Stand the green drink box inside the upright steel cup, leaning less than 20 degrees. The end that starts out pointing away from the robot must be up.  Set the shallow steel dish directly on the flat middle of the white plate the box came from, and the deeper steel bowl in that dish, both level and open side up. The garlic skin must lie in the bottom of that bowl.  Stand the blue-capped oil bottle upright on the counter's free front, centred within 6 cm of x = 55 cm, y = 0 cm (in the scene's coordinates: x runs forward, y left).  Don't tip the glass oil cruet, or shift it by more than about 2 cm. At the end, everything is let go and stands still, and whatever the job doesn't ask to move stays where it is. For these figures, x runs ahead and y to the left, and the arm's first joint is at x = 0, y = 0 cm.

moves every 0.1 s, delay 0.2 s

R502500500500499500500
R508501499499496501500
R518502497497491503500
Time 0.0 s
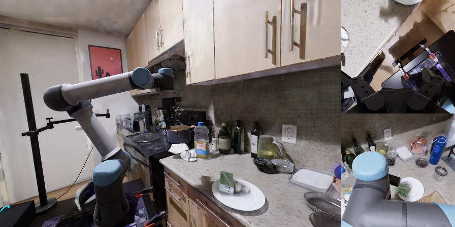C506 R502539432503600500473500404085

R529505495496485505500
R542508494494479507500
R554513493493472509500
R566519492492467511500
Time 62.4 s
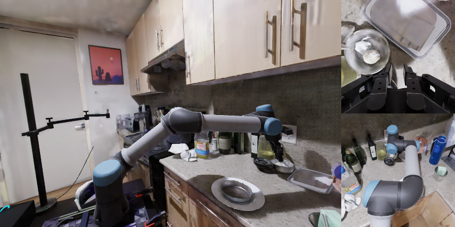C506 R653593433524597492465501406021

R508509505502504500500
R504508503
R501507501
R500507501
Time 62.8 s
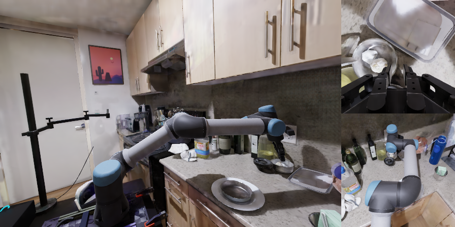C506 R657594436526596493458504409021

R500507500
R500506500
R500505500
R500503500
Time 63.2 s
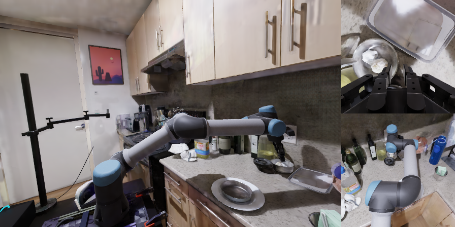C506 R658594436525597493458505409021

hold
hold
hold
hold
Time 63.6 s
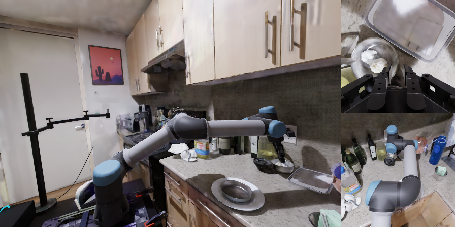C506 R658596436525597493458504409021

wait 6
R503510499
R509533498
R511545498
R510541498
R507531498
R504519498
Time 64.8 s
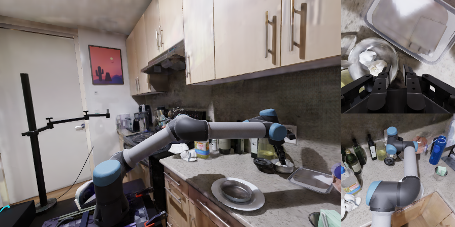C506 R659601436525597493458504409021

R502511498
R502507497
R501505497
R501504497
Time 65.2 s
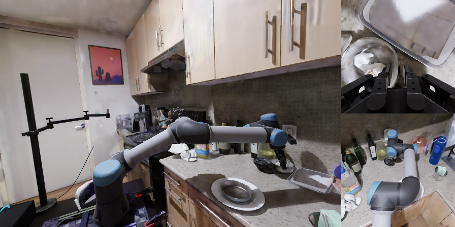C506 R660606436525597493458504409021

R501503498
hold
hold
hold
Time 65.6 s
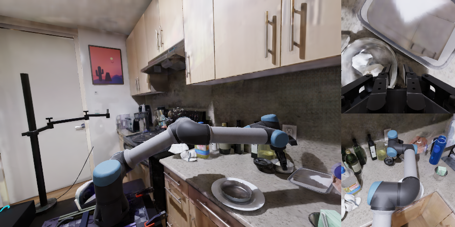C506 R660607435525597493458504409021

hold
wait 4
R500499501500500500490
R500498501500500500490
R500498501500500500486
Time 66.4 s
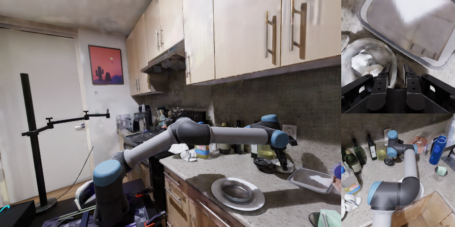C506 R661607435525597493458504409021

R500498501500500500486
R500499500500500500491
R500499500500500500493
R500500500500500500492
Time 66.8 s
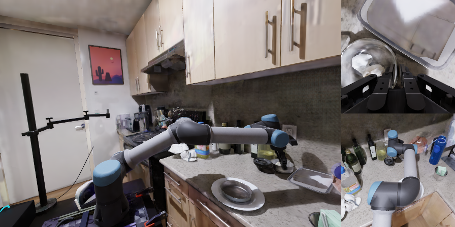C506 R661607435525597493458504409010

R500500500500500500493
R500500500500500500494
R500500500500500500495
R500500500500500500495
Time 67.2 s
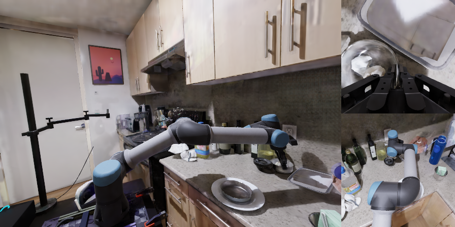C506 R661607435525597493458504409005

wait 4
R501495500
R503491500
R504486497
R504484494
R503487493
R502489488
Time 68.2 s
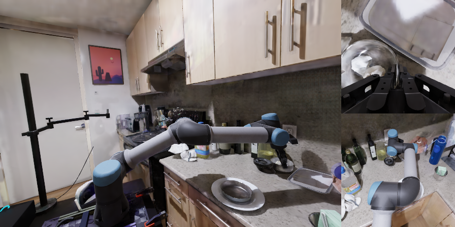C506 R661605435525597493458504409005

R502492484
R501495485
R501496482
R500495481
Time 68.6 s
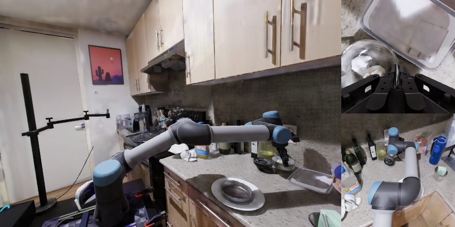C506 R662602433525597493458504409005

R500495482
R499495482
R499495482
R499495482
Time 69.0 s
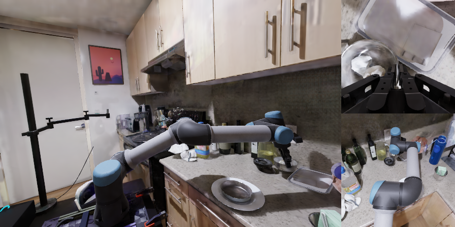C506 R662602429524597493458504409005

R500496485
R500495486
R500494487
R499494488
